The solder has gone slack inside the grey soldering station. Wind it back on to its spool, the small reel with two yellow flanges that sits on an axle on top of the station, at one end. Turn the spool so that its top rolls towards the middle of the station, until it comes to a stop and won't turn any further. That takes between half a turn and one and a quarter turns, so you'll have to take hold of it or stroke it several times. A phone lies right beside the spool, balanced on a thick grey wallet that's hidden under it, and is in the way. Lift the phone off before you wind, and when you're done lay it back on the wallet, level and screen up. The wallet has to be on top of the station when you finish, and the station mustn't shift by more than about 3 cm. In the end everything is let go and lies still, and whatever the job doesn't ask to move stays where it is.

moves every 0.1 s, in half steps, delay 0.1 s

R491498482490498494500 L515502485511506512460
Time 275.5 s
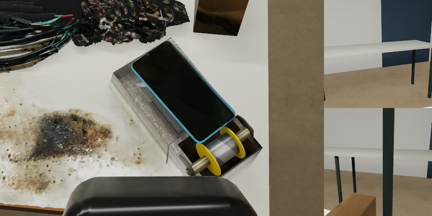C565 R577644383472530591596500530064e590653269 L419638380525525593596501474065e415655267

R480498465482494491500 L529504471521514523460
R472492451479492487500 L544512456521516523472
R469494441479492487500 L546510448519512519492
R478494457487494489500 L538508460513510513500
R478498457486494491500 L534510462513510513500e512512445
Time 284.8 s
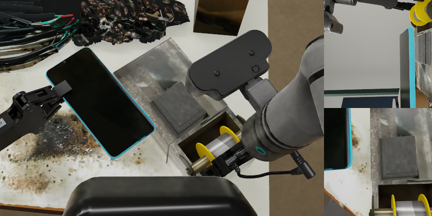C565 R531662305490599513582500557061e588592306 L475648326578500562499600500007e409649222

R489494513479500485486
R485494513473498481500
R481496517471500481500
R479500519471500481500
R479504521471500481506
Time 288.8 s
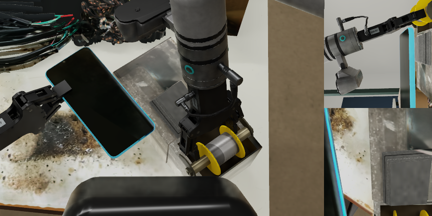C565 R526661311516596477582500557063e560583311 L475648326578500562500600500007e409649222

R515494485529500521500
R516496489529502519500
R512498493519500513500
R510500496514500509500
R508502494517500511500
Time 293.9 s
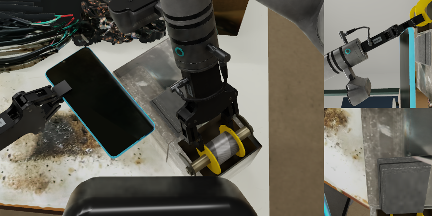C565 R526662314525589463582500557048e548586311 L475648326578500562500600500007e409649222

R498500494512500507516
R506490490521498517512
R512486489527500521500
R513486487529500523500
R515490487531500523500
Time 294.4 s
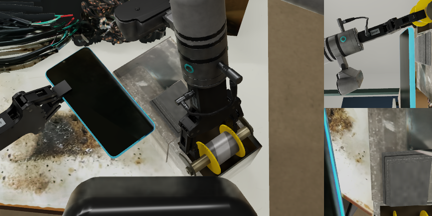C565 R526661311516596477582500558063e560581310 L475648326578500562500600500007e409649222

R515494487531500521500
R515496487531500521500
R515500487529500523500
R515502487529500523500
R514504491525502517500
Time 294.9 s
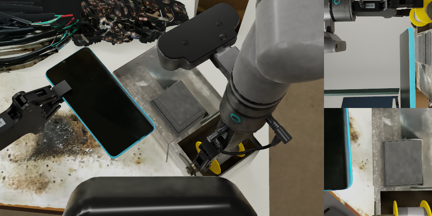C565 R529661307497600504582501558063e582572302 L475648326578500562500600500007e409649222

R510504494519502511500
R502498502504500502480
R498494506490498492480
R490496510477500485486
R486496511471500481500
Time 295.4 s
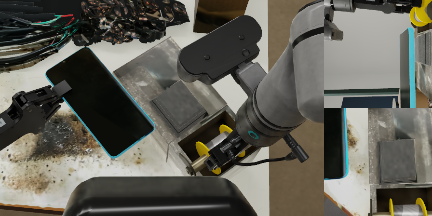C565 R530661307495600508582500557048e586571299 L475648326578500562500600500007e409649222

R481498517471500479500
R479498521473500481500
R477502521473500481506
R477506521473500481500
R481508517479500485500
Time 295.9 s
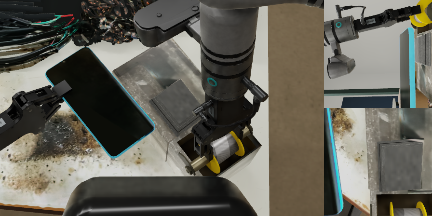C565 R528660310514597480582500558048e568577309 L475648326578500562500600500007e409649222

R483508513485500489500
R490504504498500500516
R494502498512500507516
R506494490521500515512
R511492487527500521500
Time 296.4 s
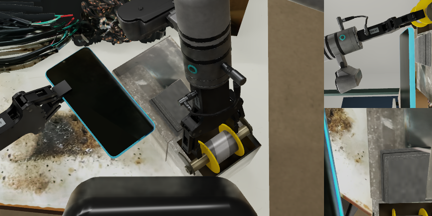C565 R526661311516596478582500558062e561580310 L475648326578500562500600500007e409649222

R515494487531500523500
R516496489529500519500
R510496494519500511500
R508498496515500511500
R506502494517500513500
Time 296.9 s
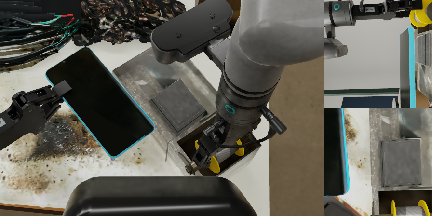C565 R528660308501600499582500558064e579572303 L475648326578500562500600500007e409649222

R510502492517502511500
R506500494512500509500
R506502496512500509500
R508506496514500509500
R506504496510500506500
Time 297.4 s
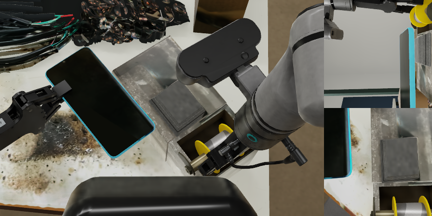C565 R530661306491599512582500557064e588570297 L475648326578500562500600500007e409649222

hold
Re500508506
Re500508506
hold
hold
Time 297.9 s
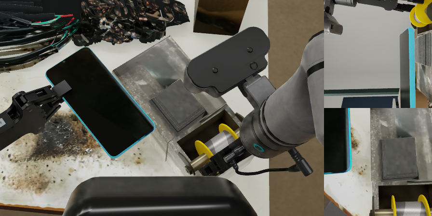C565 R530662306490598515582500557064e590570296 L475648326578500562500600500007e409649222

hold
hold
R502486498498500498500 L523502513
R504472496 L547504524
R500464500 L565500525
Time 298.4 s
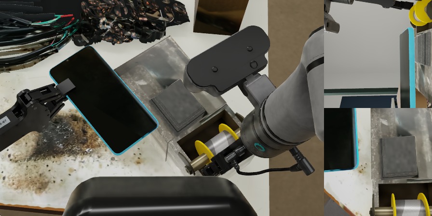C565 R531660305490599514582500558064e590570295 L477649328578501563500600499007e409650224

R502464502 L569500523
R502464502498500500500 L573500521
R502476502 L547498512
R500478502 L541500512
R500476502 L545508514
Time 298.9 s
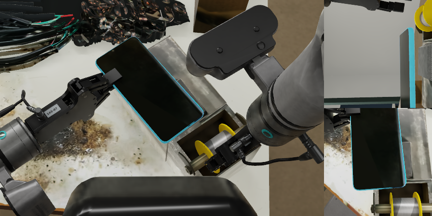C565 R531652305491599512582501558064e591567293 L492650333578500562500600500007e412654231

R498476504500500498500 L549508512e527522523
R498482502 L535506510e525516517
R498486502 L526508509
R498488502 L520512505
R498488502 L514512505
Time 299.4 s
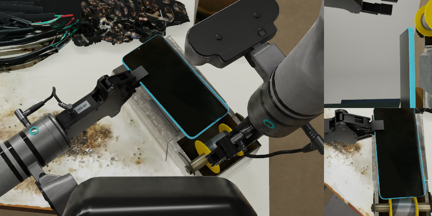C565 R531648306492599512582500558064e590565292 L501653335578500562500600500007e416658235

R500490502 L514508503
R500494502498502500500 L510506504
L506508502
L504510502e496500506
L504512502e494498506
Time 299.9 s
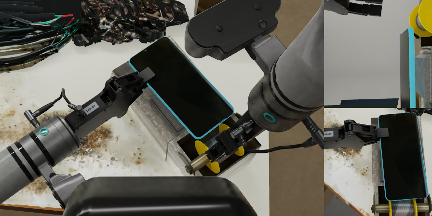C565 R530646306491599511582501557064e590565292 L504656336578500562500600500007e419659236

L500510502
L500506500
hold
hold
hold
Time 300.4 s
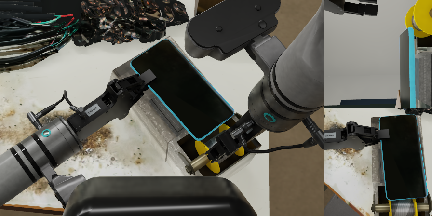C565 R530646306492599511582500557064e589565292 L504658336578500562500600500007e418659236

L500498500500500500514
L500496500500500500511
L494496494500500500512
L485500487
L471502477500500500506
L463502474500500500505e484484465
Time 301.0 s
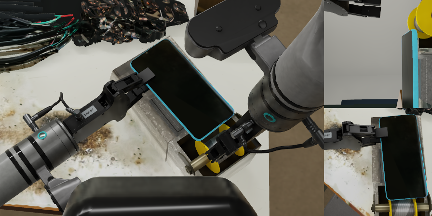C565 R530646306492599511582500557064e589565292 L502656334578499562501600500020e418658234

L459498470e480480463
L461496470
L467496473
L475498481
L471488477
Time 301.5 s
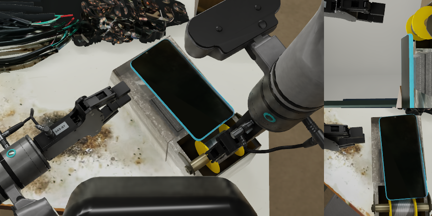C565 R530646306492599511582500557064e589565292 L493655328578499562501600500024e415654225

L465478472
L475488481
L492502492
L500504498
hold
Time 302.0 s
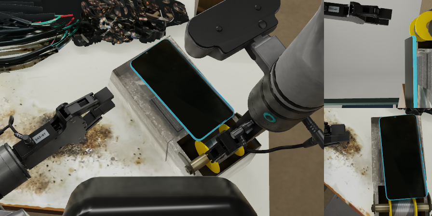C565 R530646306492599511582500557064e589565292 L488652324578499562501600500024e413651221

hold
hold
hold
hold
hold
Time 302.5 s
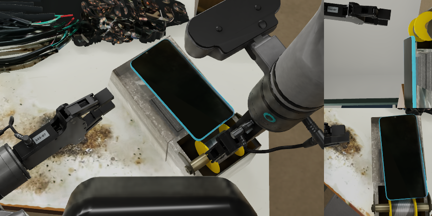C565 R530646306492599511582500557064e589565292 L488652324578499562501600500024e413651221

hold
hold
hold
hold
hold
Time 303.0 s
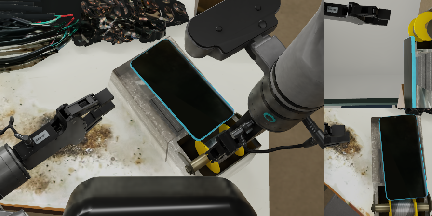C565 R530646306492599511582500557064e589565292 L488652324578499562500600500024e413651221

done
